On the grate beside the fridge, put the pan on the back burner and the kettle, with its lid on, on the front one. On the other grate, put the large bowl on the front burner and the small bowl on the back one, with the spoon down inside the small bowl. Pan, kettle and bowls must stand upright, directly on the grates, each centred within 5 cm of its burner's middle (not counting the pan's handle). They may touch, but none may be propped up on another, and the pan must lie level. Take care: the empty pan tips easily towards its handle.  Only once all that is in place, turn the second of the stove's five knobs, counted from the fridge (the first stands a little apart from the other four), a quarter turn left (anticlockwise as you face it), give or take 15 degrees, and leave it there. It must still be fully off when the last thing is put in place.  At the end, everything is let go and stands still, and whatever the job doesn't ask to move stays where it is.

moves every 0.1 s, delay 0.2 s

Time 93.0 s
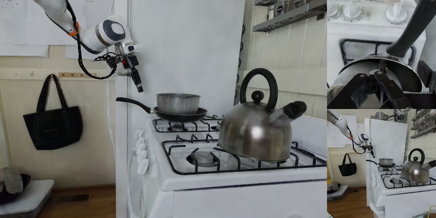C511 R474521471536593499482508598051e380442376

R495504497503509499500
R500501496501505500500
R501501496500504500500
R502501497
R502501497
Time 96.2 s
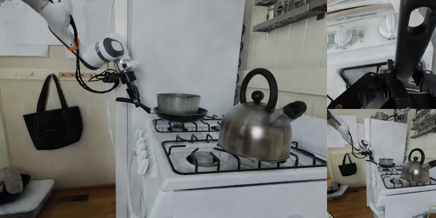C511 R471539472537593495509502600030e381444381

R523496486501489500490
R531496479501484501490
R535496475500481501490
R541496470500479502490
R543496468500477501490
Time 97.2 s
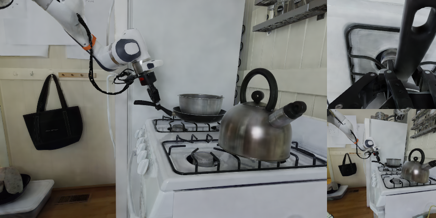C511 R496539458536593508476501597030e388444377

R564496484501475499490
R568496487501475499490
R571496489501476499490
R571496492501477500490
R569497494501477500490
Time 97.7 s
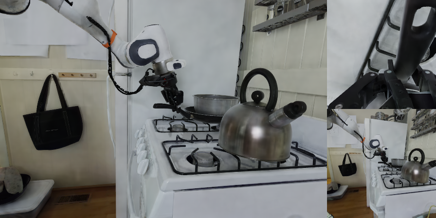C511 R518539444532593519447501585030e398448376

R562498498501479501490
R555499502501482501490
R543499506502486501490
R534500508502488501490
R521500510502491501490
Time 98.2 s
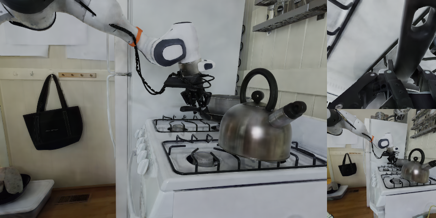C511 R540539437527593525429502571030e413458377

R512500511502494501490
R505499512502496501490
R502499511502497501490
R500499511502497501490
R500499510502497502490
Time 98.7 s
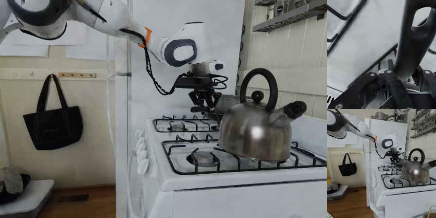C511 R547539437526593527425502567030e419464377

R499499509502497502490
R499499508501497501490
R498499507
R498499505
R498499503
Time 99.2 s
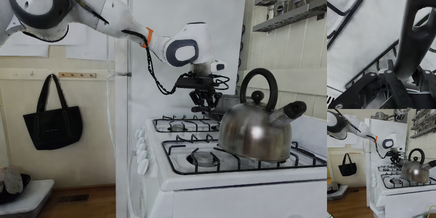C511 R548539438525593528424501565030e420465377

R498499501
R498499500
R498499499
R498499499
R498499499
R498500499
R498499499
R498500499
R498500499
R498500499
R498500499
R498500499
R498500499
R498500499
R498499499500500500526
R498499499500500500526
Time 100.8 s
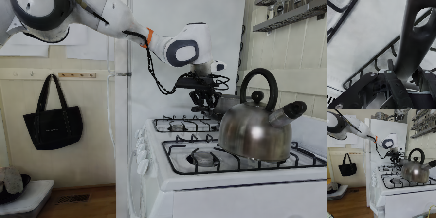C511 R548539440524593529423500564030e421466378

R498499499500500500526
R498499498500501500518
R496488492499501500509
R494477489
R494456479496497497500
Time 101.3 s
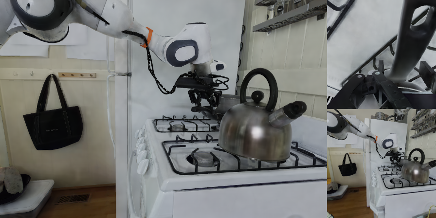C511 R547539440524593529423500564056e420466378

R495440470494494495500
R500427459489488490500
R504422453485484487500
R510424445482481484500
R515428441480479482500
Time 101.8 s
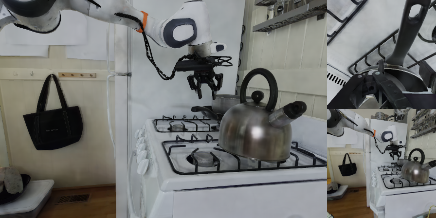C511 R546520434528592527418508557056e415459374

R520440431479477481500
R523450423478476480500
R526466415478476480500
R527477410479476480500
R526486415481478480500
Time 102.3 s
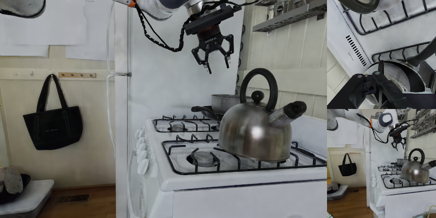C511 R550494412542589517411537527056e408451367

R523491420482480481500
R518493438485484485500
R513494453488487488500
R508495474493492491500
R506497489497495494500
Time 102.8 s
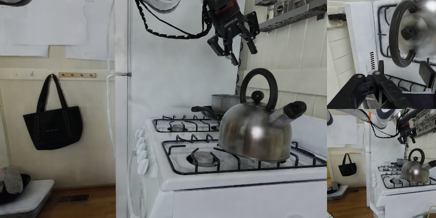C511 R558489383555582512417556496056e404447359

R504498497499498496500
R505498500500499497500
R506497500500500497500
R506497500500500497500
R505498500
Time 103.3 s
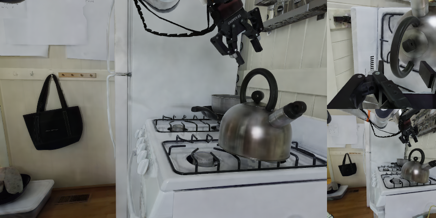C511 R558488377558580511421559486056e402445357

R504500500
R503500500
R502500499
hold
hold
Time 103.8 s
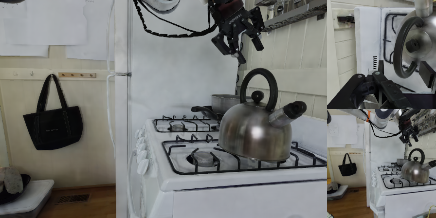C511 R559487377560579511422561486056e402445357

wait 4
R507508501
R512515501
R521525502500501500500
R527533503
R528530504
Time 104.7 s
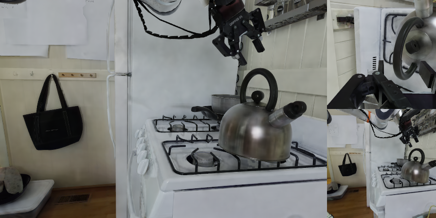C511 R560489377560579511422561486056e403446357

R526524505
R519512504
R513502504
R509497503501501499460
R507495503501500499460
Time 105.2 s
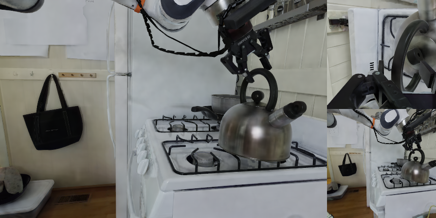C511 R567500377560580510422561487056e410450359

R506496502501500499460
R505498502501500499460
R504499502500500500468
R503500501500500500478
R503500501500500500481
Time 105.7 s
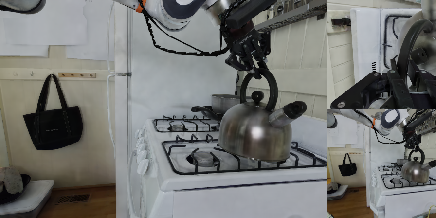C511 R568499378561579510422561487020e410451359

R502500501500500500481
R501500501500500500481
hold
R499490500
R499480500
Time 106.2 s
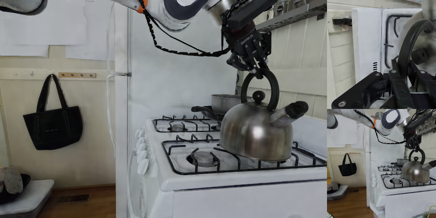C511 R569499378561579510422562487019e411451359

R496457501
R494433502
R488411507
R483398511
R469411528500504499490
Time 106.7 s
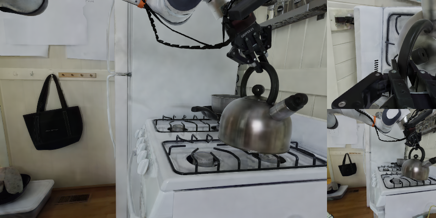C511 R569495379560580511422561486019e412452359

R458427545499507499490
R449451561499511499490
R444467569499513500490
R441478568499515500490
R439483563499516500490
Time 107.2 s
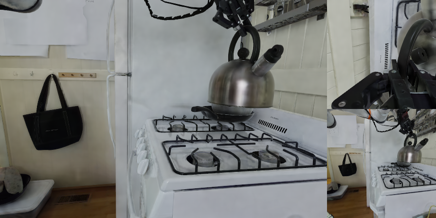C511 R559468395561579510422561489019e407449362

R439485558499516499490
R440485555499517498490
R441486555499517498490
R443487556499517498490
R445487558499517497490
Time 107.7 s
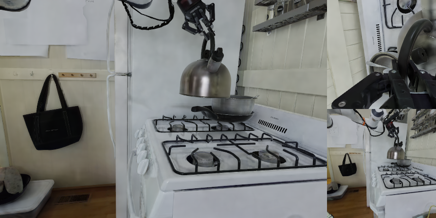C511 R542466424560580501420560499019e400447370

R449485559499517496490
R462497555499518496490
R475510551499518495490
R494525537499516495490
R508535525498515494490
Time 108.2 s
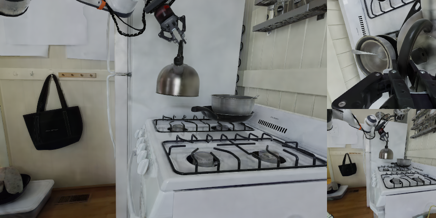C511 R518469453557582490420558514019e396449381

R515535511498512494490
R516531503498510494490
R513520499499506494490
R511512498500504493490
R507503495500502493490
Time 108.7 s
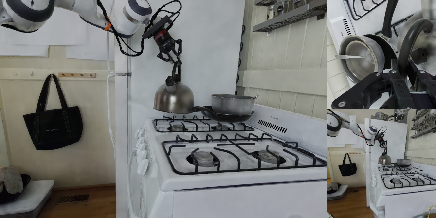C511 R518490464554582482421557524019e400457391

R505498493500502493490
R503495491499502494490
R502493491499502494490
R502493490499501494490
R501495490499501494490
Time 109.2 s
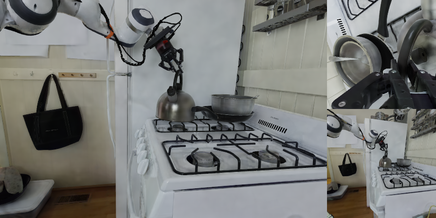C511 R520498466554582481422558525019e401458392

R500498490499501495490
R498500489499502496490
R497501489499502496490
R497503489499502497490
R497503489499502497490
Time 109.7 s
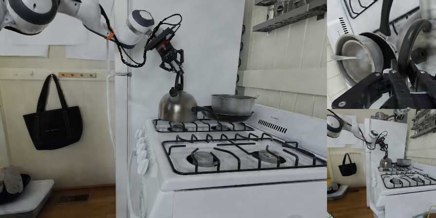C511 R521499466556581482423559525019e401458392

R497503489498502497490
R496502489498502497533
R496502489498501497533
R496502489498501497533
R497499489499501497523
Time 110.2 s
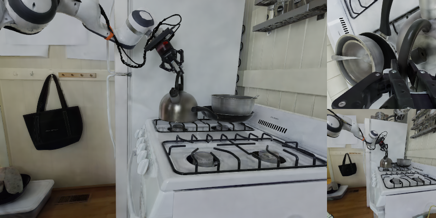C511 R521499466557580482424559526024e400458392

R495498490499501498514
R494499491
R495503494
R497505497
R500506499
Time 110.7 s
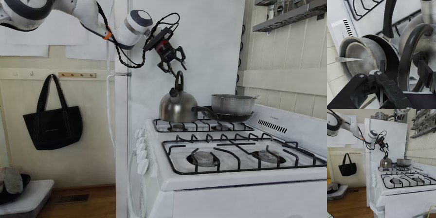C511 R521498464559579481426562526052e399456390

R502504501
R502501502
R502499502
R502499502
R502499502
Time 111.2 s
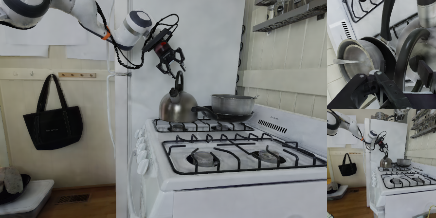C511 R520500463558579480425562525052e398455390

R502499502
R502499502
R502499502
R502499502
R502500502
R502501501
R502501501
R501502501
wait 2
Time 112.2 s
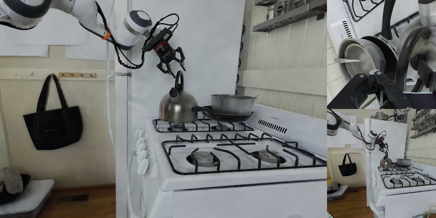C511 R520499463559579481426562526052e398455390

hold
hold
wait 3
R493490500
R486479503
R486464500499496501500
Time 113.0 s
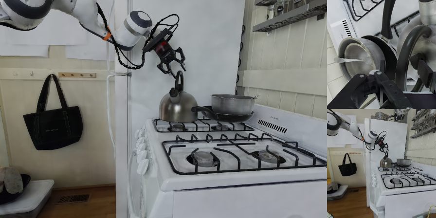C511 R520499464559579481426562526052e398455390

R486452498499490501500
R507454487499479501495
R527460476500471502495
R551481476501465503495
R566501479501462502500
